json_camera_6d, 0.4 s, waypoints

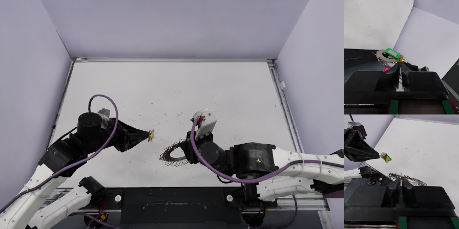R 38 93 710, -55 -38 74, 83 -30 47, 2. L -91 62 722, 71 -21 67, 21 -85 -49, 3. Camera 946, 0 -52 -86
{"right": {"position": [0.038, 0.093, 0.710], "rotation": [-0.041, -0.874, -0.485, 0.832, -0.299, 0.468], "gripper": 0.002}, "left": {"position": [-0.091, 0.062, 0.722], "rotation": [-0.672, -0.484, 0.561, 0.205, -0.849, -0.486], "gripper": 0.003}}

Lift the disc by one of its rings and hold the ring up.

{"right": {"position": [0.042, 0.095, 0.696], "rotation": [-0.019, -0.792, -0.611, 0.809, -0.371, 0.456], "gripper": 0.000}, "left": {"position": [-0.051, 0.049, 0.717], "rotation": [-0.743, -0.412, 0.527, 0.031, -0.808, -0.588], "gripper": 0.000}}
